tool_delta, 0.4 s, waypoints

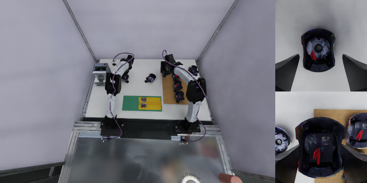R 242 838 661, 4 76 64, 100 -2 -5, 76. L -173 888 674, -53 78 33, 43 -8 90, 86. Camera 966, -3 88 47, 100 3 0

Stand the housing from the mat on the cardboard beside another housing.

R475519567501499501488 L504500497501504500501
